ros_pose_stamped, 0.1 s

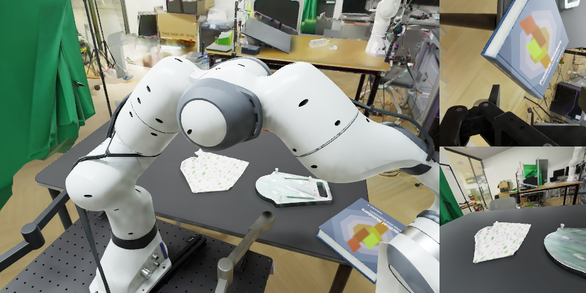R 162 -642 159, 73 11 -67, 66 11 74, 87. Camera -403 -414 778, 77 32 -55, 39 -92 0
pose: {position: {x: 0.1620, y: -0.6418, z: 0.1585}, orientation: {x: 0.592, y: 0.696, z: 0.308, w: 0.265}}
gripper: {position: 0.0868}

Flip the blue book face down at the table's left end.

pose: {position: {x: 0.1569, y: -0.6372, z: 0.1407}, orientation: {x: 0.598, y: 0.701, z: 0.297, w: 0.251}}
gripper: {position: 0.0865}
